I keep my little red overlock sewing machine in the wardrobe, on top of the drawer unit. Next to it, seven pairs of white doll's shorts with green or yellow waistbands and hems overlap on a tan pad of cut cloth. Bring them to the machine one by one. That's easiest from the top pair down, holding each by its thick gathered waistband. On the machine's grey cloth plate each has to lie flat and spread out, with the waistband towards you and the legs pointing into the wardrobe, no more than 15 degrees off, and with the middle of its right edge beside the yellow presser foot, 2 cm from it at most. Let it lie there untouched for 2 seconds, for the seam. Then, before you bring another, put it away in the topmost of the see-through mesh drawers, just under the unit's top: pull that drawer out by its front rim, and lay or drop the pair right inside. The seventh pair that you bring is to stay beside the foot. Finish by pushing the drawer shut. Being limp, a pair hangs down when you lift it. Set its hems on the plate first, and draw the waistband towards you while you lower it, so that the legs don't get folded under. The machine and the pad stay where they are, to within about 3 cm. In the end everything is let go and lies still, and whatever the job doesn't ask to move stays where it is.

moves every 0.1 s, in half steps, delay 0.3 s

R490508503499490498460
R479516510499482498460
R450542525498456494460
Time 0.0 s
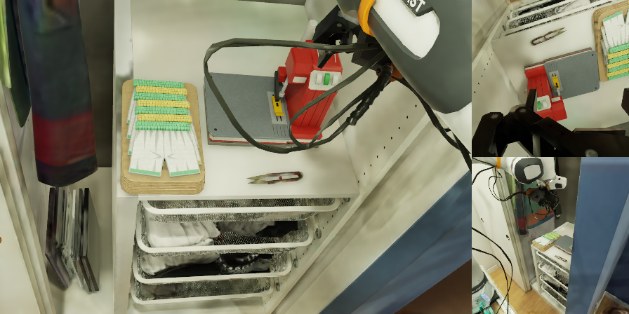C554 R567622379494597523401491514088e550545246

R425562535497434490460
R395588553495410488469
R378604563494394487479
R370614570494384487489
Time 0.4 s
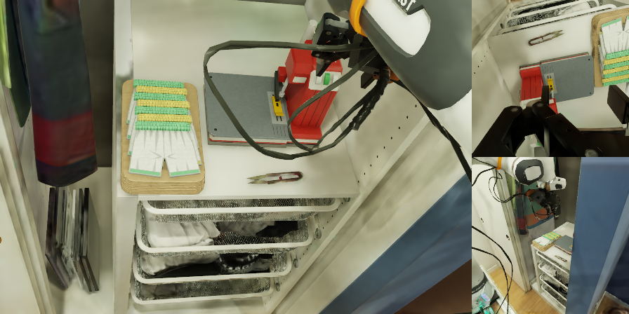C554 R563624380494598521400493502059e550545248

R368614577493378485500
R369610581493378485500
R369608587493378485500
R367606588494378487500
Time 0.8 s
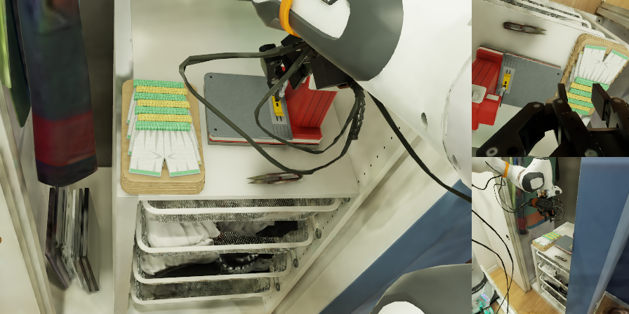C554 R543642387492599512416500445033e549545264

R367608588494376487500
R378618589494382487500
R391628591494388487500
R425634588497424490500
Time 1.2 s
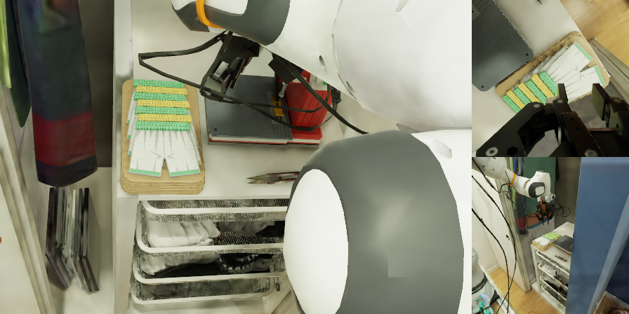C554 R523658396495600504464502407033e543549283

R454638584499456493500
R482622574502478496500
R495604565503488497500
R499570551503494497500
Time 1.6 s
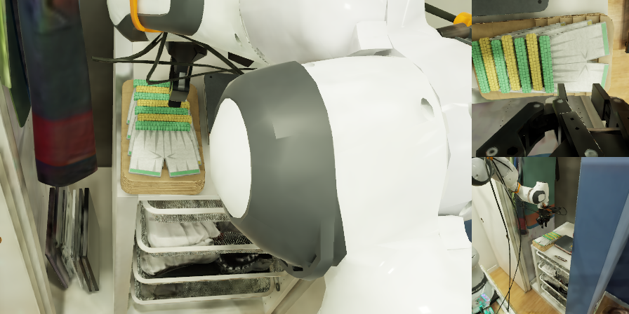C554 R509675404499600499505499400033e536557299

R501544541
R502518530
R504502523
R506494519
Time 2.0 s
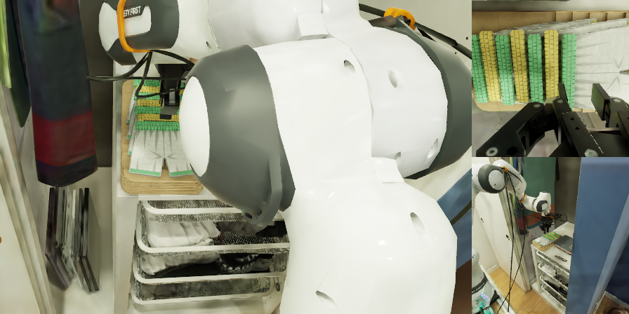C554 R507693411500600499510499401033e533566311

R506492516
R506494513
R506496510
R504500505
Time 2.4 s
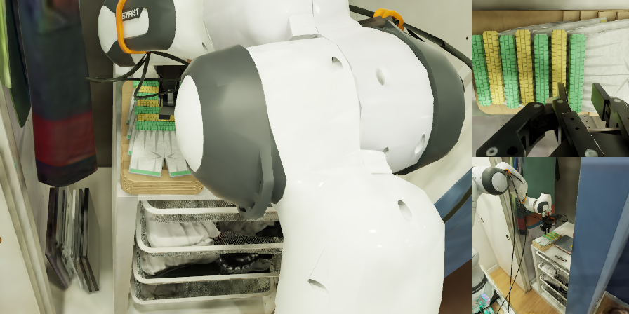C554 R507693412500600499511499401033e532568313

hold
hold
hold
hold
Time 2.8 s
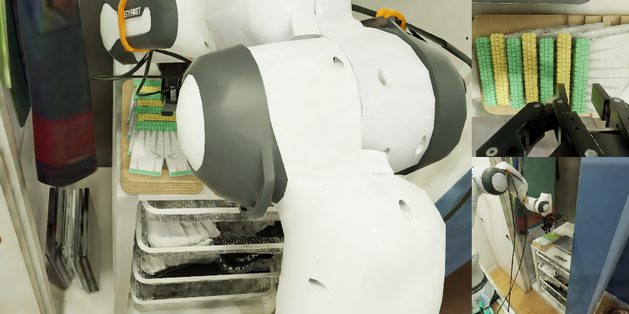C554 R508693414501600500512500401033e532568313

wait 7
R499508496
R501516492
R500532484
R499544477
R502550477
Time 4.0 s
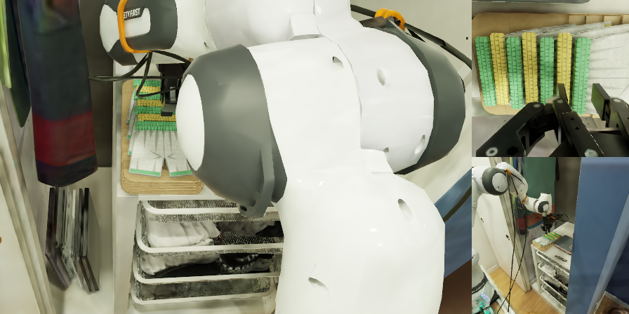C554 R507693414500600500512500401033e532568314

R501550480
R503540485
R502530487
R502518490
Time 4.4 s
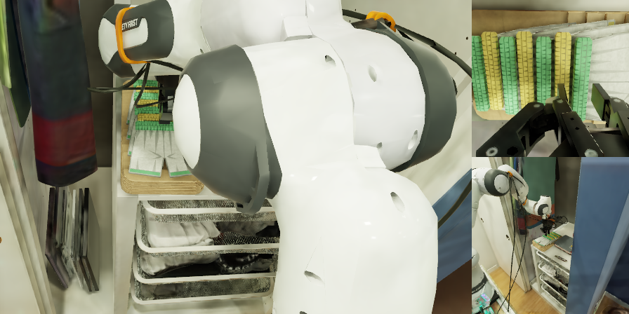C554 R507699412500600500512500401033e532570315

R502508490
R502502490
R502498490
R502498490
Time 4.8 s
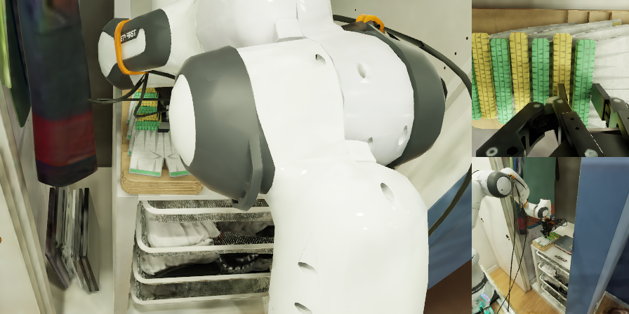C554 R507704412500600500512500401033e531572317

R502498490
R504498489
R502498490
R502498490
R502498490
R502498493
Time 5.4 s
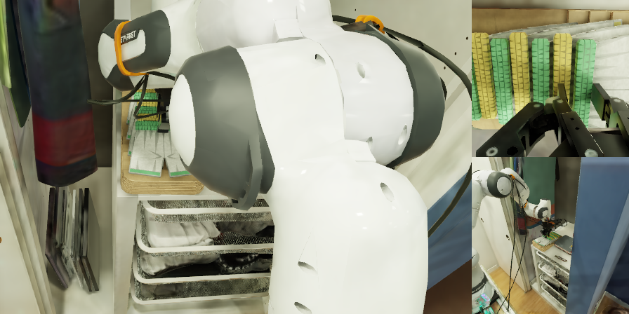C554 R507704412500600501512501401033e531572317

R502498496
hold
hold
hold
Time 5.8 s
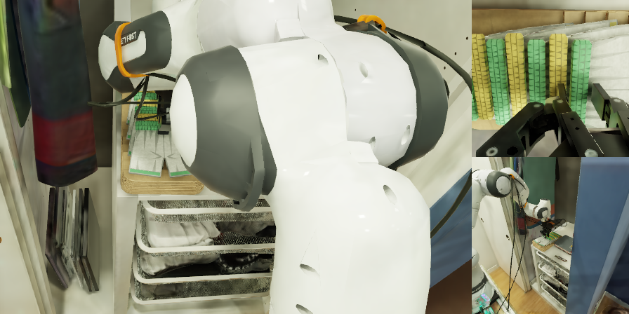C554 R507704411500600500512500401033e531571316

hold
R501498502500500500467
R501498502500500500467
R501498502500500500470
R500500500498500501481
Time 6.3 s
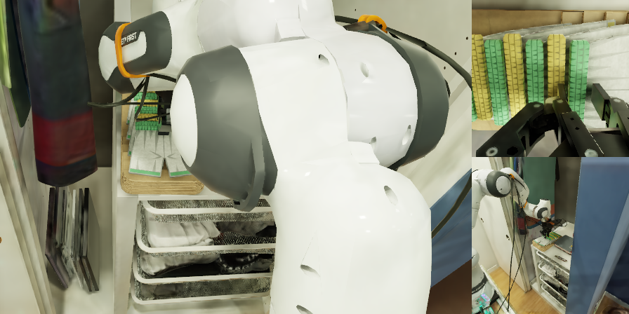C554 R507704410500600500512500401030e531571316

R500500500498498501483
R500500500500498500483
R498500501500498500483
hold
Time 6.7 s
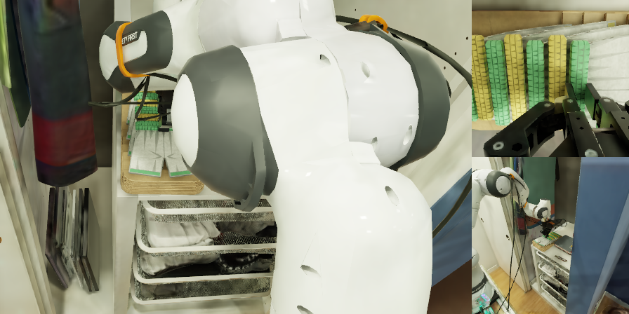C554 R507704410500600500511500401017e532571316

R499486498
R500472497
R501432492
R501394486
R503362482
R503346476
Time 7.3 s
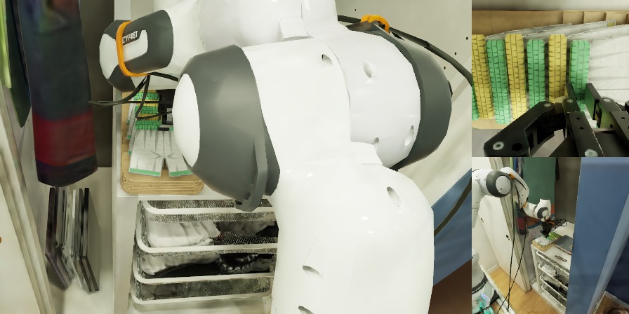C554 R507702411500600500512500401017e532569314

R508364482500502500490
R512388487
R516430497500526500490
R517464504499550498490
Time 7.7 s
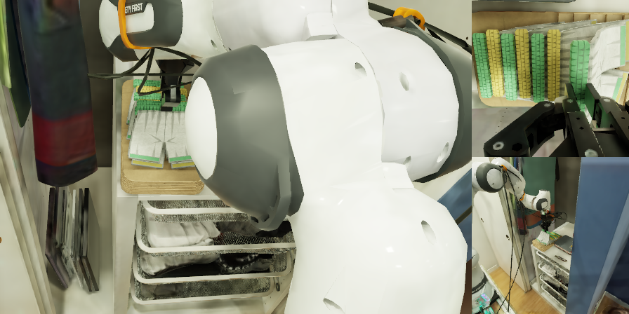C554 R507685410500600500512500401017e534563308

R519484516497582500490
R522492526497604500490
R524492540498618501490
R523494551501626502490
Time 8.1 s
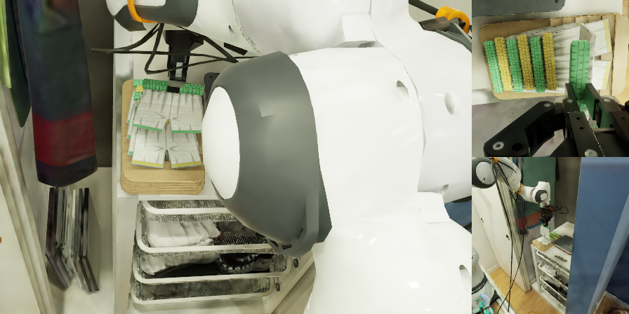C554 R510672409500600500493500400017e536558302

R518498558500628503490
R515502561500630503490
R514506562500628503490
R515506564498628501490
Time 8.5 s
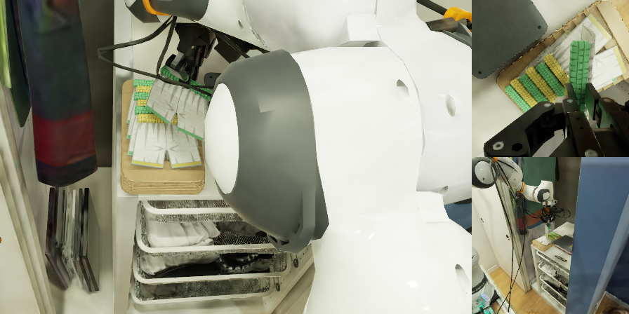C554 R517670413501600501437501423017e536559304

R511506559498618501490
R509506556498608501490
R506506553500590503490
R506506550500578503490
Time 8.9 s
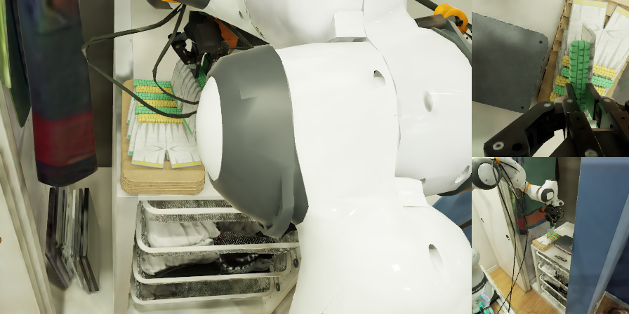C554 R522670419501600500403501476017e535562307

R518508558498582501490
R532510568498594501490
R545514580500608500490
R552518588500618500490
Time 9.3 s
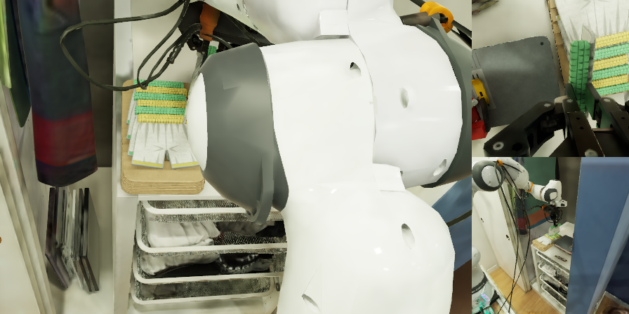C554 R525671424500600500402500520017e534565311

R554522591500620500490
R551522590500620500490
R541524578500606500490
R530524566500594500490
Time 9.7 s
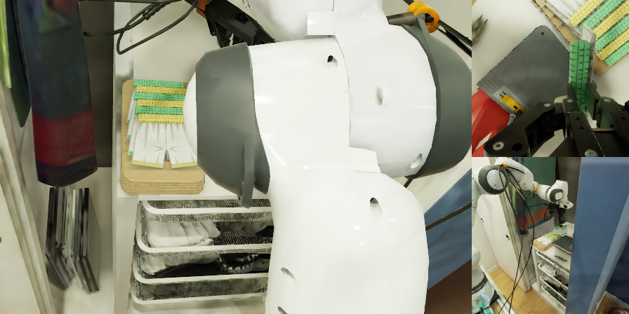C554 R536671432500600500429500570017e534570316

R522532541498568501490
R517538520498546501490
R512552487498526501490
R509562461501514502490
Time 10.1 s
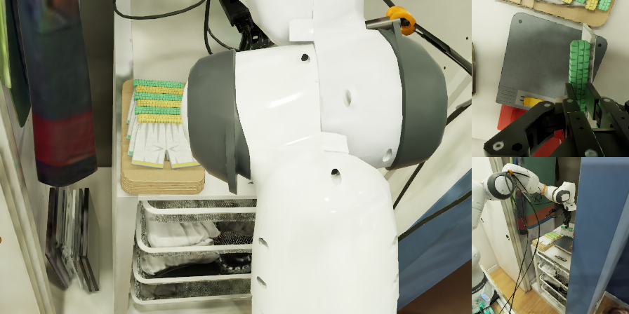C554 R544674439501600500471500596017e534577322

R507570441503506503490
R506572421
R504566410
R503558405
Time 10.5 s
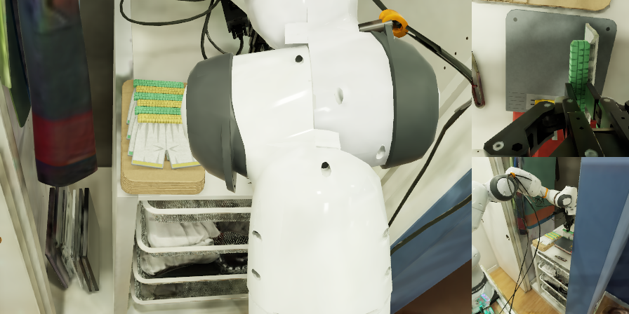C554 R549683436501600498481502598017e534578323

R501546418
R500536429
R494526453
R489518472
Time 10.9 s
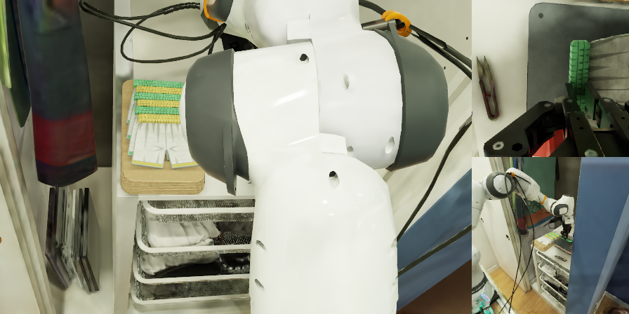C554 R552695424502600498483502598017e533575320

R487516490
R484516500
R484516506
R485518510
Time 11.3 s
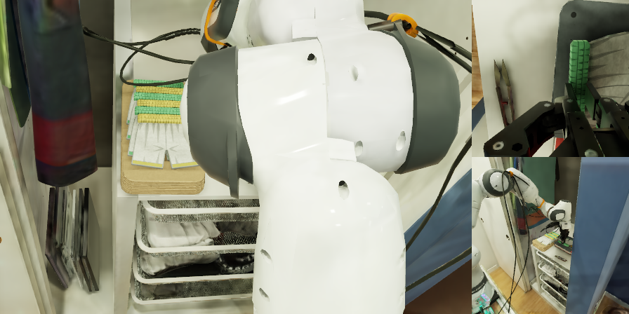C554 R553700418501600498483503598017e533573318

R486514512
R490512513
R492510515
R492508515
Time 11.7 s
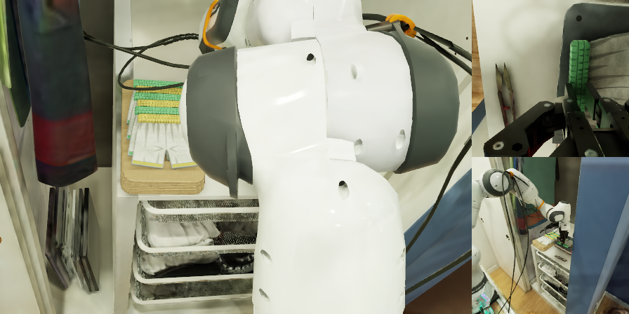C554 R552701417501600498483502598017e533573318

R492508515
R492508515
R492506512
R495506510
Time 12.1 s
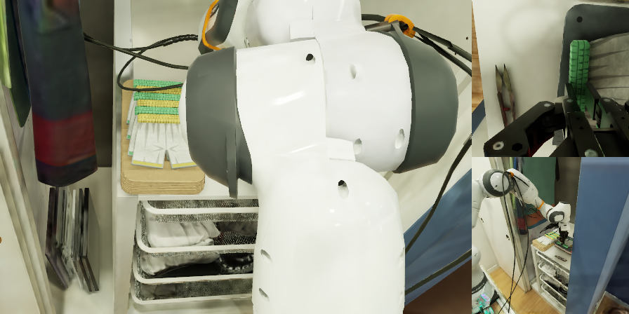C554 R552702417500600498483502598017e533573319

R495502507
R500500506
R501498504
R504496505
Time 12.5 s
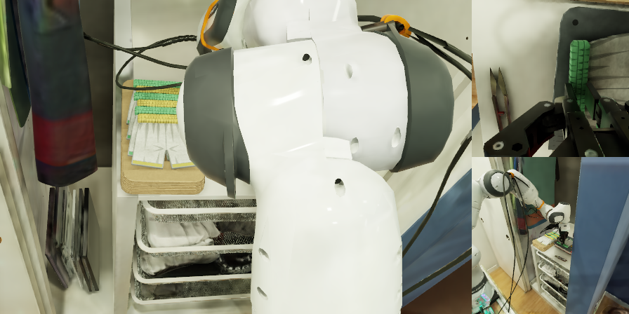C554 R551703418499600500482500598017e533574319

R504498502
R504498502
hold
hold
